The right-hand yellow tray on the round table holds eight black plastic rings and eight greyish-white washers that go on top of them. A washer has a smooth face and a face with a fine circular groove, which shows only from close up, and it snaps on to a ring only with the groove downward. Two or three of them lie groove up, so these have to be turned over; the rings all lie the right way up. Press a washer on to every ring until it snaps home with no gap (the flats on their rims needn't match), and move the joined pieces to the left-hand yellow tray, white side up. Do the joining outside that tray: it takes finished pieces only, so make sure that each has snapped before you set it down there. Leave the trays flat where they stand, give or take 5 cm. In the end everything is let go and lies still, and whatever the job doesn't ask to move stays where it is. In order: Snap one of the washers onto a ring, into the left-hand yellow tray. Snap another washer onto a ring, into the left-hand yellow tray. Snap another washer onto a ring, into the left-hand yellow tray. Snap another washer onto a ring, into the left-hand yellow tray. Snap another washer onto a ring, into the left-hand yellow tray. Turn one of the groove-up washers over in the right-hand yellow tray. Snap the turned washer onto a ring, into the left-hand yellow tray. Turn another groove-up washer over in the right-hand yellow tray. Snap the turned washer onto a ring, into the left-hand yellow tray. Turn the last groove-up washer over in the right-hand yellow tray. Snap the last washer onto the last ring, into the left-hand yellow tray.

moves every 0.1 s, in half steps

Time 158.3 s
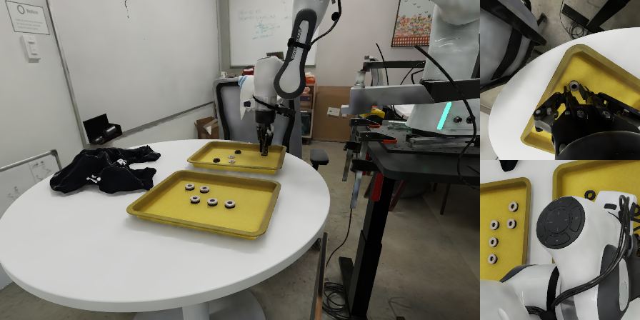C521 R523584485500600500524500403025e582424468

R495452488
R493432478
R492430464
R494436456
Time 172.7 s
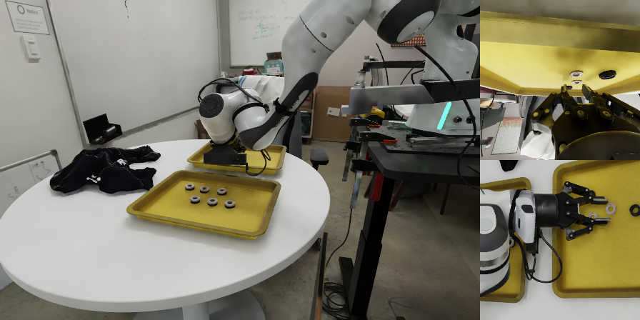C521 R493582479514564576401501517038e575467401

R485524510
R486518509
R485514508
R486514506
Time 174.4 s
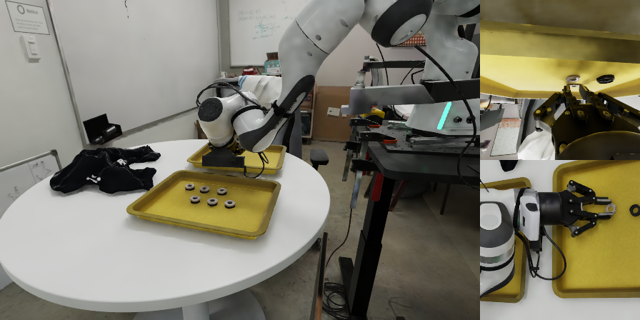C521 R491584480512564576401500516025e574468404

R500490500500500500476
R500478500500500500476
R494454508498488487490e496458507
R486432513495478475490e493442512
R483432518493470462490
R482438522489468456490
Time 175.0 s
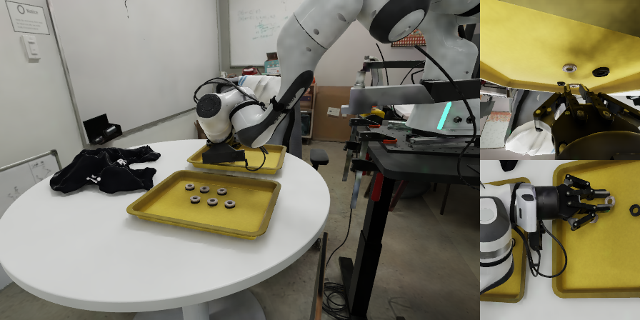C521 R488580481510562578401507507025e573467405

R493456517485450431490
R503472506481432408490
R511480497477418390490
R511480492477412381490
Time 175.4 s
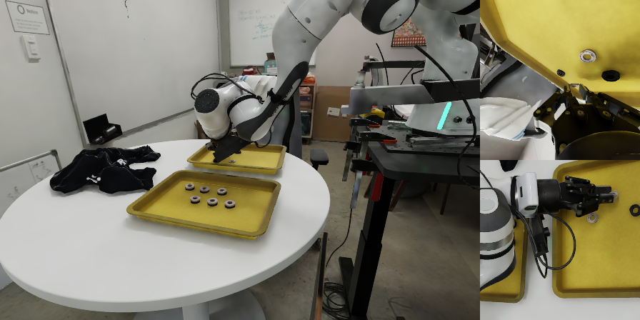C521 R486577485509562578413543476025e571463410

R512476490478410380490
R512474490479408378490
R513472493479408378490
R513472493479408378490
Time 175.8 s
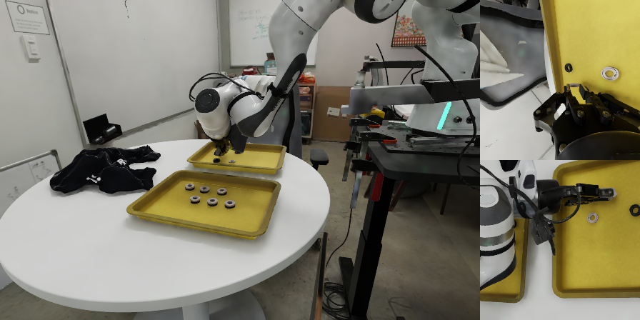C521 R486578484509563577482577439025e569459416

R514470496479408378490
R513470498482408377490
R513470498482406377490
R513470498481406379490
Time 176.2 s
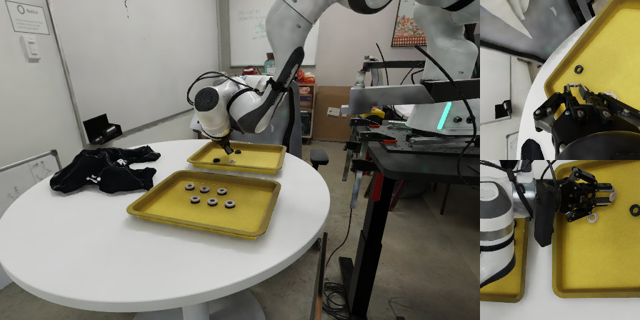C521 R486578484510564576557559443025e568456422

R513470498481406379490
R512470499482406380490
R512476499494430404490
R511482501506454429490
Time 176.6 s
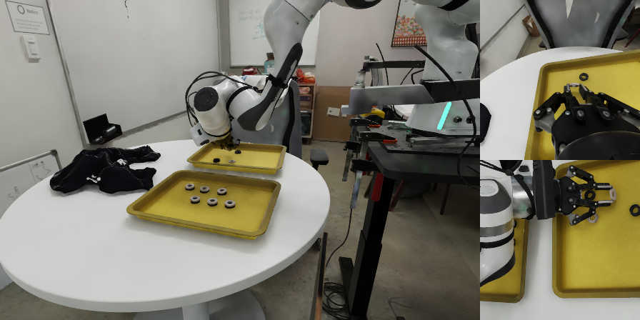C521 R487578484510563577596514476025e567455426

R511492501519476456490
R507504499527488471490
R504514502523494483490
R499516502519496490490
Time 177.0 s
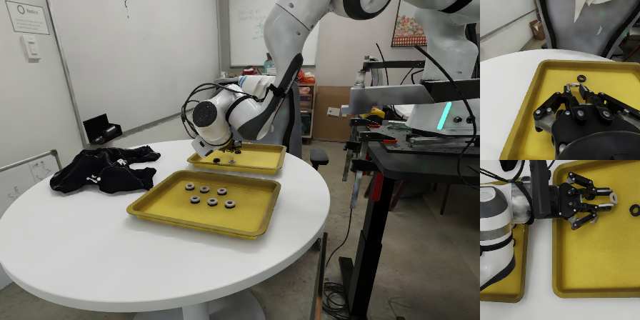C521 R488581483513556582599502483025e567461425

R496506507514498491490
R494496511512500495490
R494492511509500496490
R496488507506500497490
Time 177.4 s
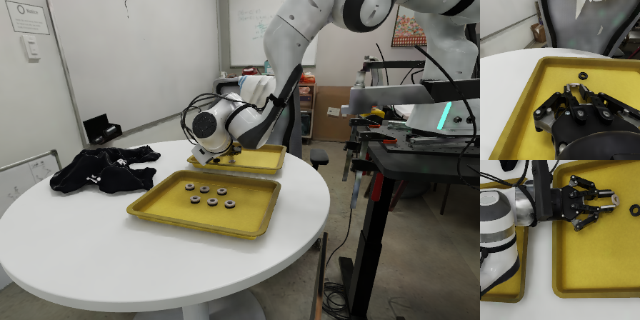C521 R488584483513553584599501484025e567467424

R498492508505500496490
R499498506505500496490
R499500506
R499504506
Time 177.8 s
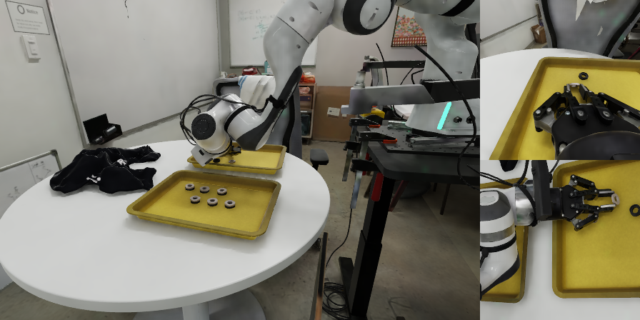C521 R488584483513552585599501484025e567468424

R502504505
R502502505
R502502505
R502502505
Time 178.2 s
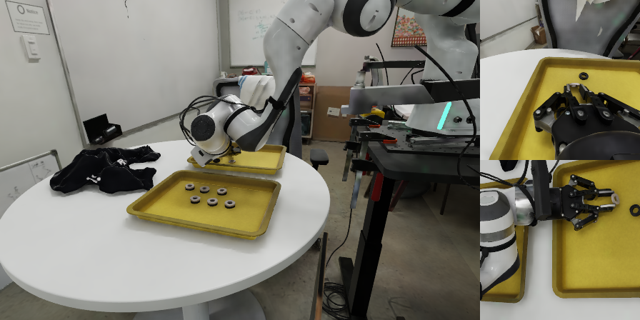C521 R487584483513551585599501484025e567469424

R502502505
R502502505
R503502506
R503502506
R503502504499500497514
R501500503500500500513
R501500503500500500513
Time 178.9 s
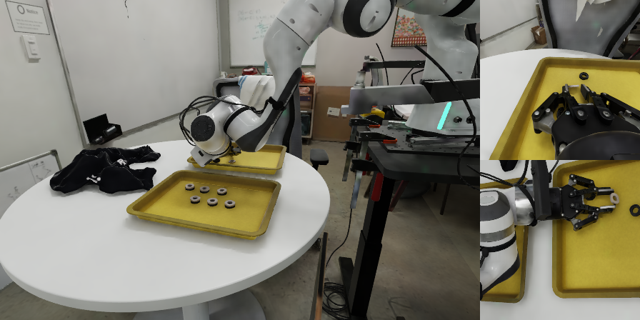C521 R487584483513551585599501484032e567469424

R502500501500500500506
hold
hold
R504494502492506502500
R504488500486512506500
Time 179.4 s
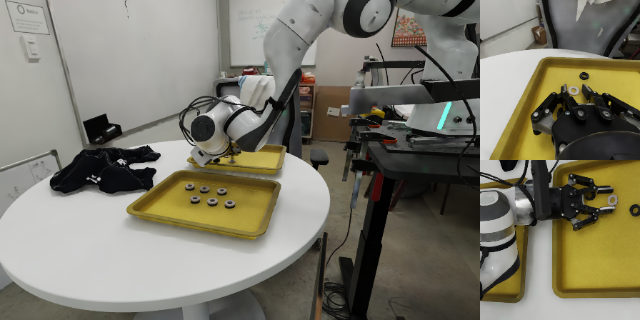C521 R487584483513551585599501484038e567469425

R504482500473520513500
R504476497463528519500
R506472497456532522500
R513466493456534522500
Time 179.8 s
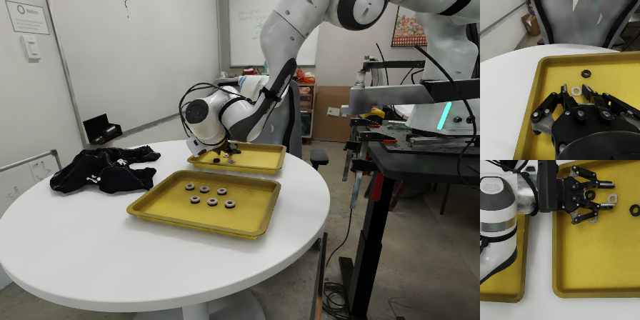C521 R485583484516564575596507473039e566464430

R519466490456534522500
R523468483456534522500
R526474480455532521500
R526478480456532519500
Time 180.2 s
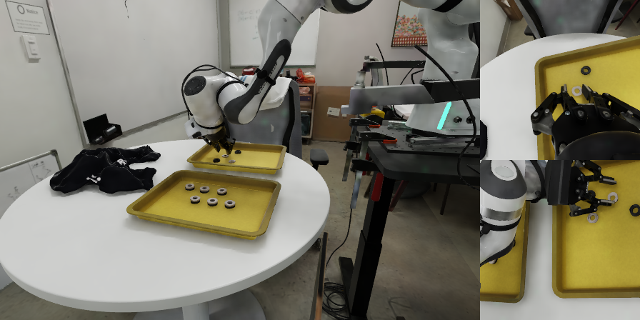C521 R484582484518579558590512457039e566456438

R528478481456532519500
R526478482457532520500
R526478482456532522500
R525476479456532522500
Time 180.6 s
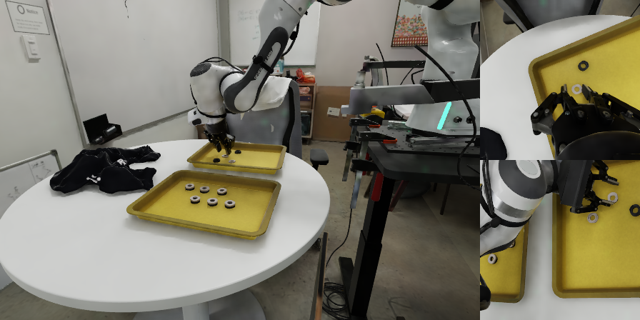C521 R484583484515591539580512442039e567450446

R525476479457532520500
R525474479457530520500
R525474479457530520500
R524474481457528520500
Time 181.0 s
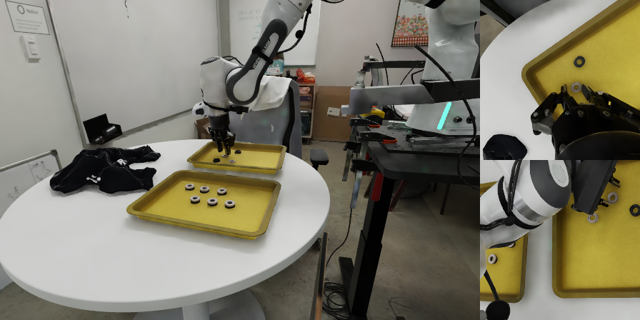C521 R484583483508598518568508427039e569445456

R524472481461524518500
R523472483465518515500
R521472482476510510500
R521472482486504506500
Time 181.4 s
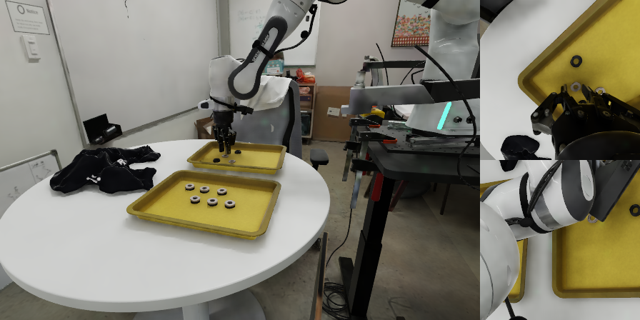C521 R485583483501600503559502419039e572443464

R519474481492500502500
R518474480494498499500
R518474483
R518474487
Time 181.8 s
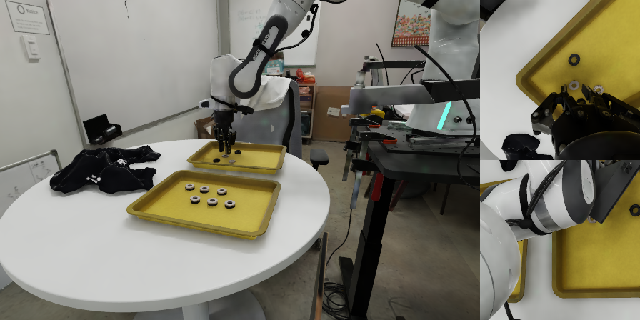C521 R485582482499600501558501419039e573441465

R519478490
R520486492
R516494495
R513502498
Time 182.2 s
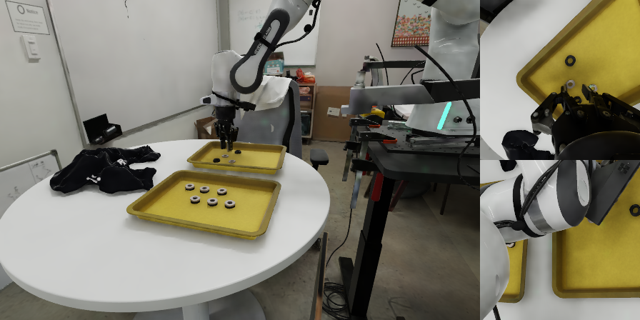C521 R487579481500600500559500419039e574438464

R505504498
R500506500
R496504500
R495502502
R495502502
R495502502
R495502502
R495502502
R495502502
R495502502
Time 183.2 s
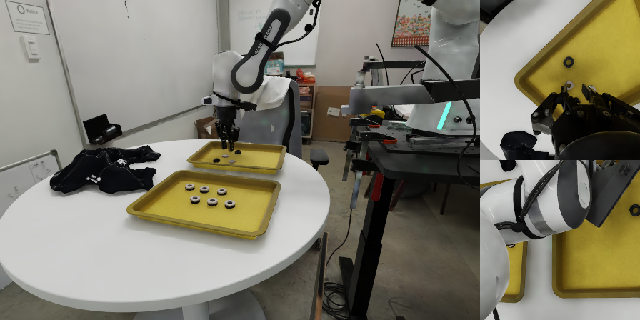C521 R488579481501600500559499419039e574437465

R495504502
R497504501
R497504501
R499506502
R500506500
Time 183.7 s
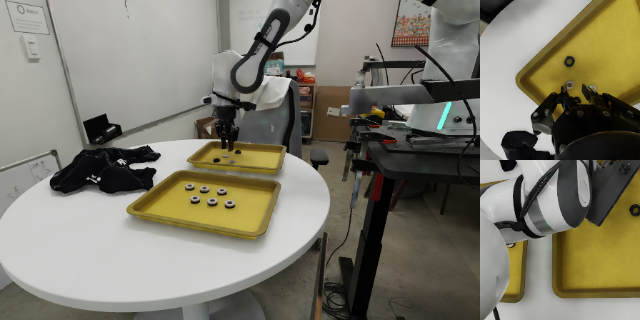C521 R487579481500600500559499419039e574438465

R500504500
hold
hold
hold
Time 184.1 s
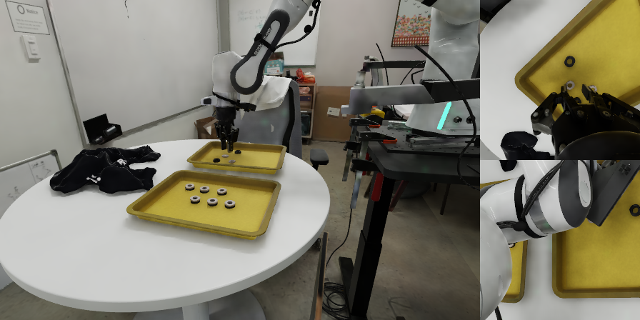C521 R487580481500600500559499419039e574438465

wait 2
R496502503
R493504505
R487506507
R485510508501498503500
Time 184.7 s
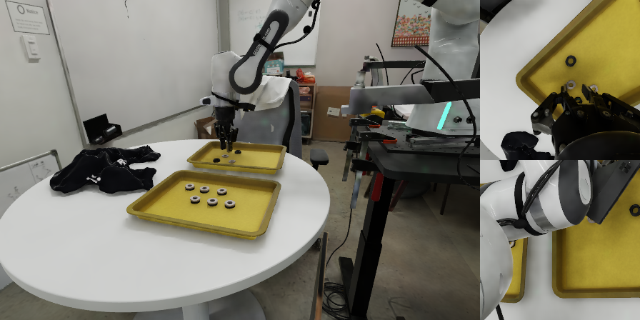C521 R486580481501600500559499419039e573439465

R487514507
R488518505
R491522504
R494522503
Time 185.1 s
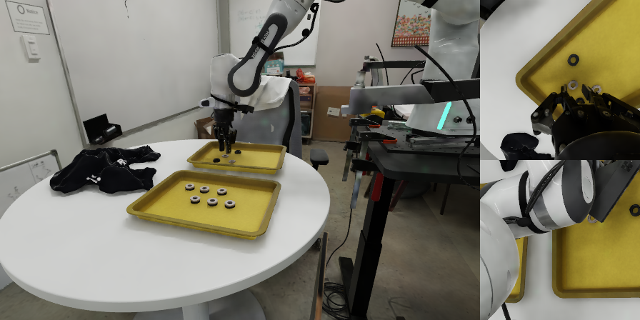C521 R485582482500600499559499419039e573441465

R495518504
R496516503
R499514502
R499514502
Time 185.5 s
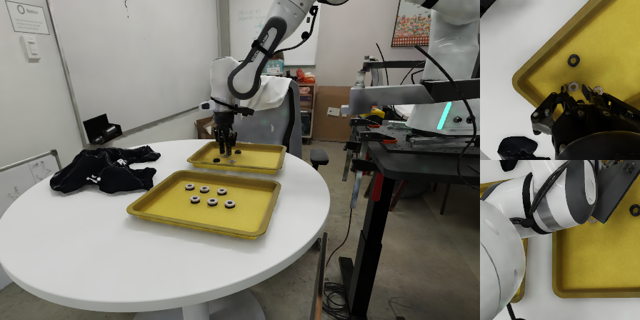C521 R485584482501600499559499419039e572443465

R499512502502498501500
R498510504
R496508503
R496506503
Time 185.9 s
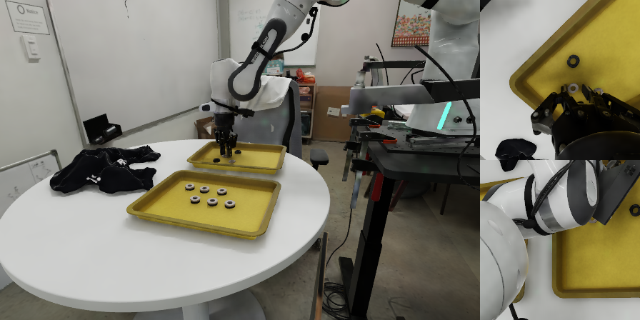C521 R486586481501600499559498419039e572444465

R496504503
R496504503
R496502503
R496502503
R496502503
R496502503
R496502503
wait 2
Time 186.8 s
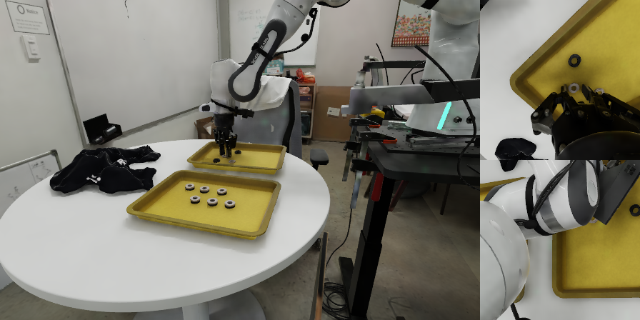C521 R485586482501600499560499420039e572445465

hold
hold
R502500501500502500462
R502500501500502500462
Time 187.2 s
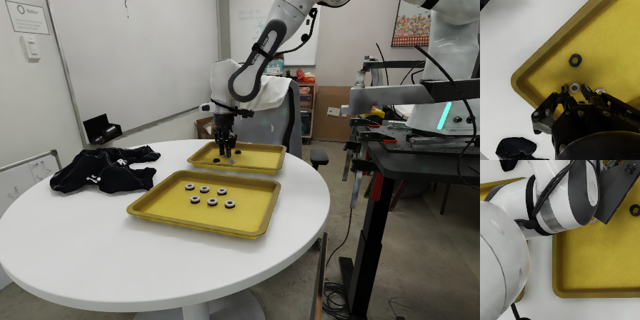C521 R485586482500600500560500420031e572445465

R503500499500502500465
R505502498501502498475
R504486497501502498475
R503470495501502498475
R490444472
R478418452
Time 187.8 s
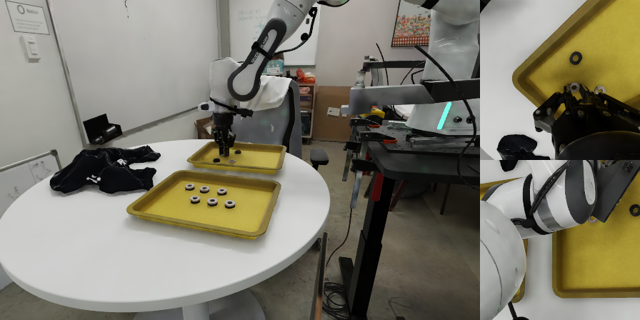C521 R483584481499600500560501420026e572444464

R476426442
R484444441
R494468452498504495490
R498484465497504494490
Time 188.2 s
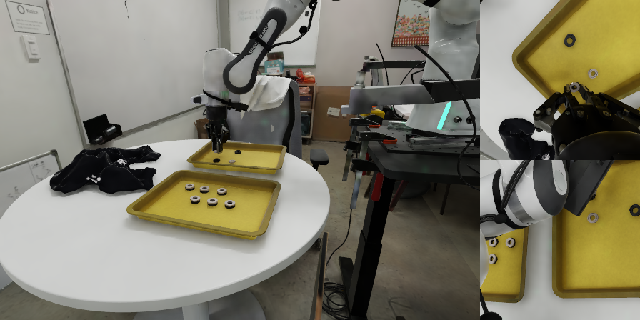C521 R478578472498600501561502421026e571441460

R502488476497504494490
R500490482498504495490
R500496487498504495490
R500502487498504495490
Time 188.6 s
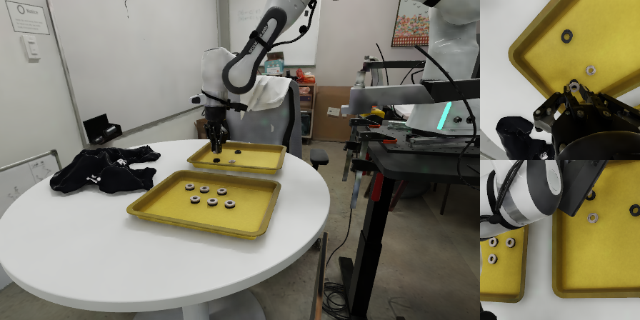C521 R478578470498600501561502421026e571441459

R499508488498504495490
R499510488498504495490
R499506493498504495490
R500500496498504495490
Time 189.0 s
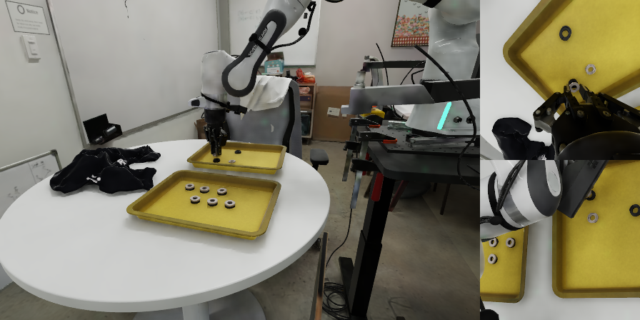C521 R477580469498600501561502421026e570442458

R502496496498504495490
R504494497498504495490
R504492497498504495490
R504492497498504495490
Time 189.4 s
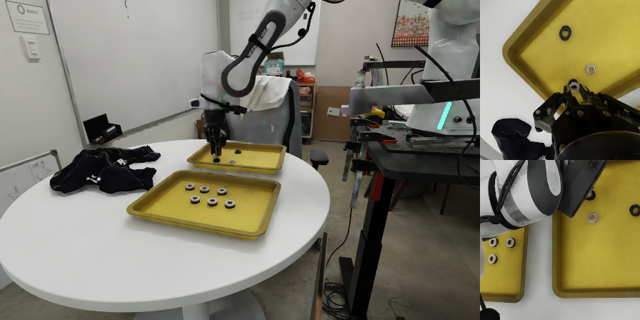C521 R477580469499600501560501420026e570443458

R502492496
R502494496
R502498496
hold
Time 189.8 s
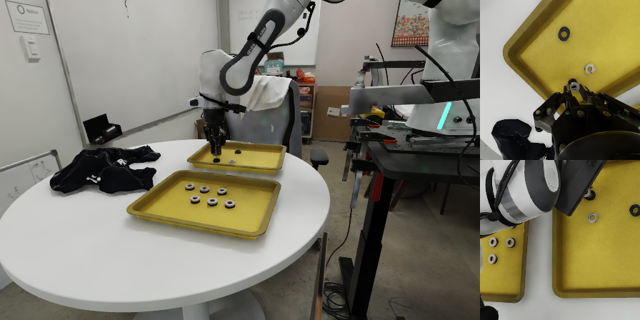C521 R477579469500600501559500420026e570443458

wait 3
R501506498
R501512498
R501512498
R500512500
R497510501
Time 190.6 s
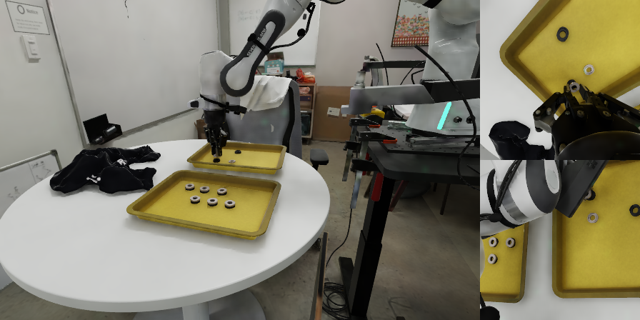C521 R478580468501600500559500420026e570443458

R497508501
R495506502
R495504502
R495504502
R495504502
R495504502
R496504500
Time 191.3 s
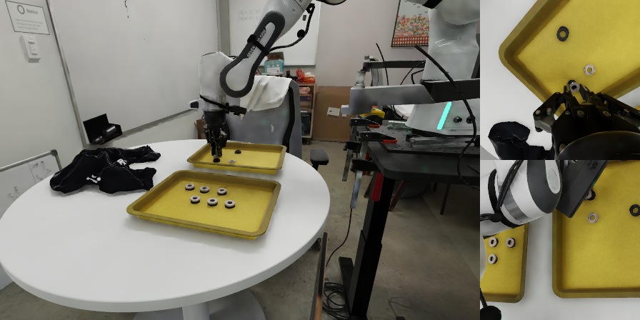C521 R478581468501600500559500420026e570444458

R497502501
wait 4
R496504498
R496508500
R496512500
R495516502
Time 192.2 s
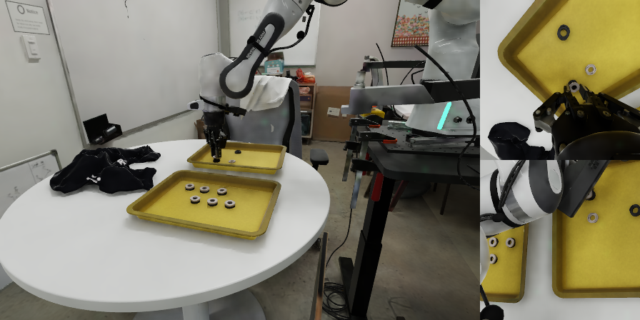C521 R478582469501600500559500419026e570445458

R496518500
R496520500
R496520500
R496522500
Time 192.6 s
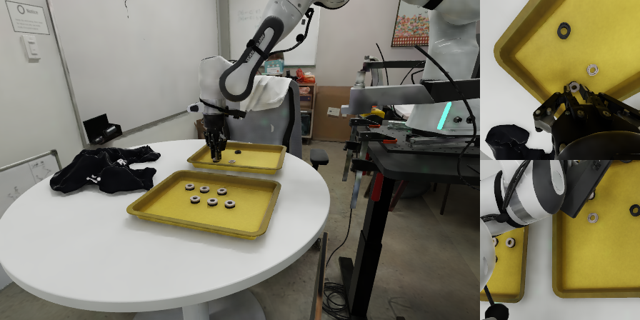C521 R477584469501600500559500419026e569447459

R496522500
R497526501
R498532499
R498536499
R498542499
R500500500
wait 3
R501486498
R501472498
R502452488
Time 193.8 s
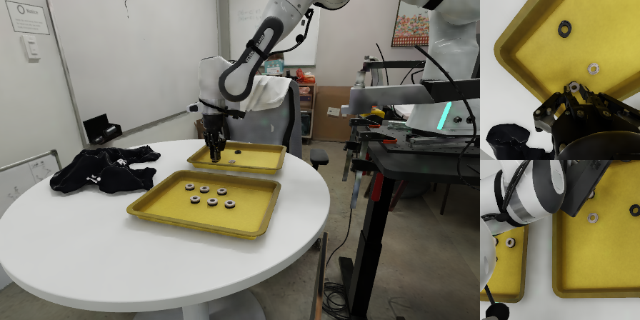C521 R476583468500600500559500419026e569447458

R505430478
R512428465
R523432458
R529450466501502494490
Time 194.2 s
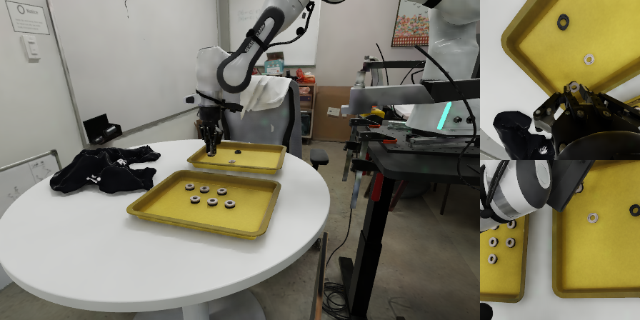C521 R473576464497600499559501420026e570443458

R534468479502502492490
R534478491502502492490
R533484497502502492490
R530484500504502493490
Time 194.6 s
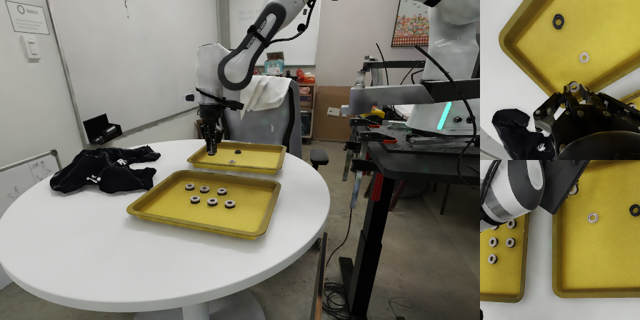C521 R474575462498600499559500419026e571440457

R527484501504502493490
R522482501503500495490
R517486502
R511492501
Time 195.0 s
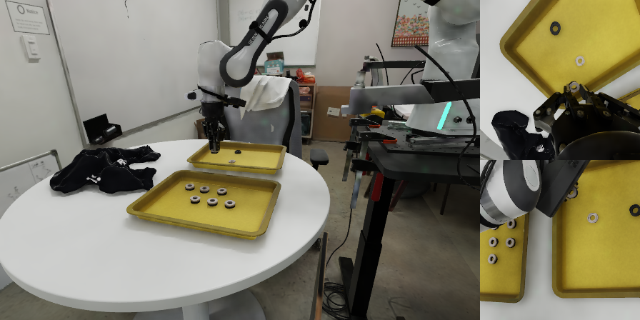C521 R477573462500600499559500419026e571438456

R504498500
hold
R497504501
R496504500
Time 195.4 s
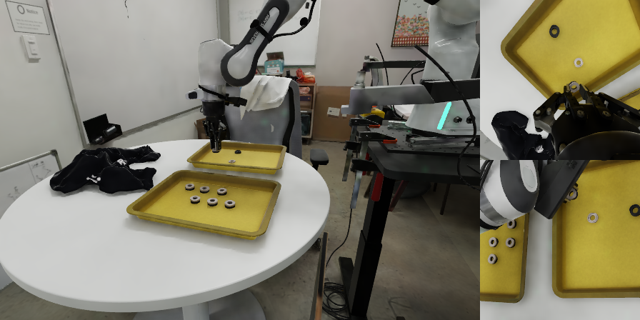C521 R478572462501600500559500419026e572437456

R495504502
R496504500
R496504500
R494504499
R494504499
R496504500
R496504500
R496504500
R494504499
R494504499
R494504499
R494502499
R496502500
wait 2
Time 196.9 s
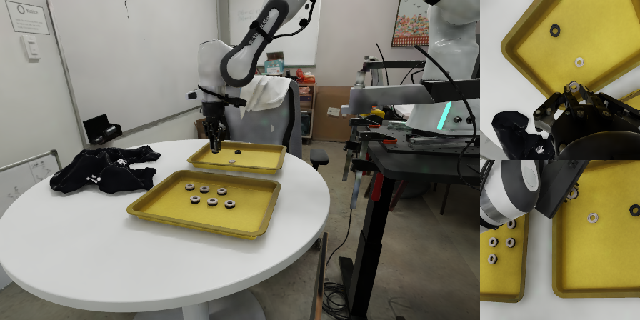C521 R478573462500600500559500419026e572437456

hold
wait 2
R504486488500506500490
R508472477500512500490
R517464450500516500490
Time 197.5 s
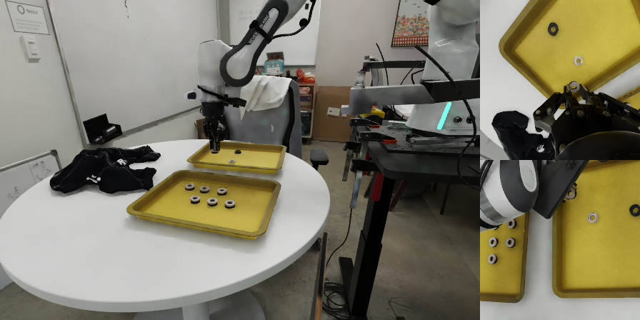C521 R477572461500600500557500418026e572437455

R529458429500520500490
R539458419501520498490
R549462413503520499490
R553468413503520499490
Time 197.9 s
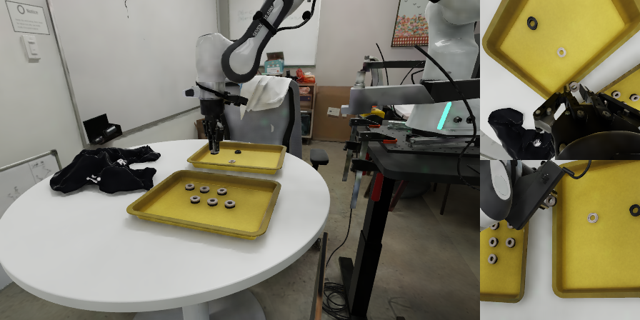C521 R478569447500600499549499413026e572433450

R559474416503522499490
R550478445503516499490
R550482449504516500490
R549486447504518500490
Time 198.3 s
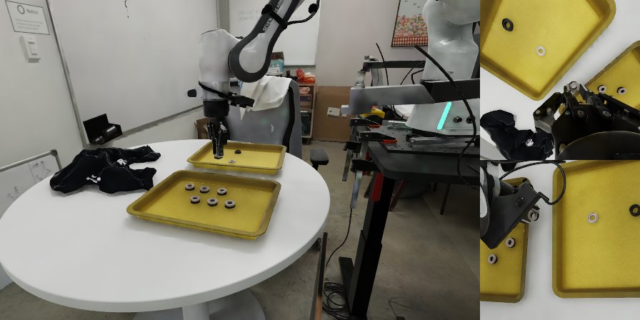C521 R483568435501600498542498409026e573429444

R551488434504522500490
R543488448504516502490
R543492446504516502490
R543496444504518502490
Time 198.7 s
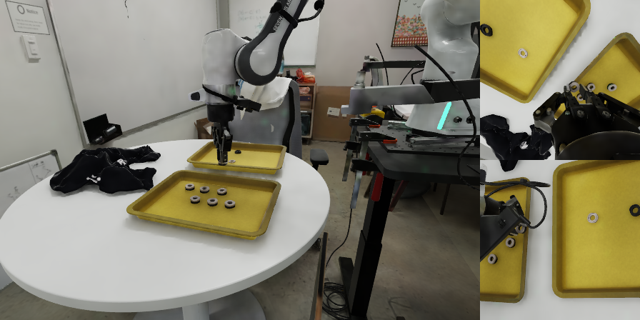C521 R487570424501600498535498406026e574428438

R547500437504520500490
R541498454504516500490
R540506451504514502490
R538514450504514502490
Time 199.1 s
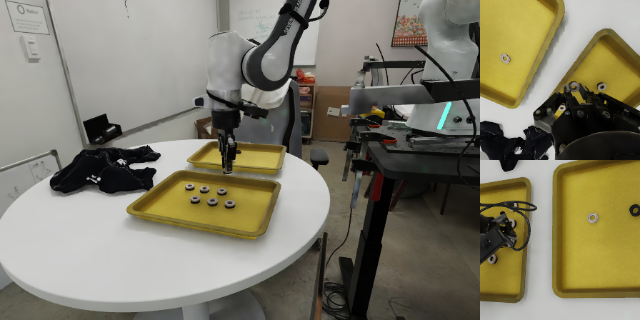C521 R491572414501600499528499404026e574428433

R540522446504514502490
R531520458504512502490
R527528467502508501490
R520534479
